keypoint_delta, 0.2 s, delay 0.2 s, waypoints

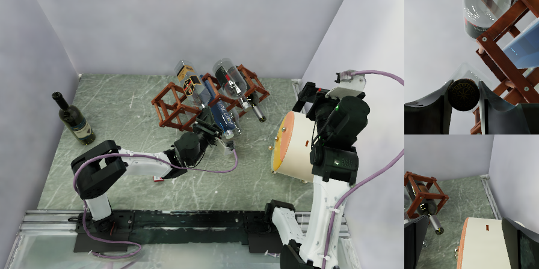R 353 525 454, 22 11 97, 98 1 -22, 87. L 52 699 519, 52 -6 85, 4 100 5, 28. Camera 947, 3 85 52, 100 -4 0

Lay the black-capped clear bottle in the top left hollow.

R500498500500503499500504499 L498549501498513494505569502
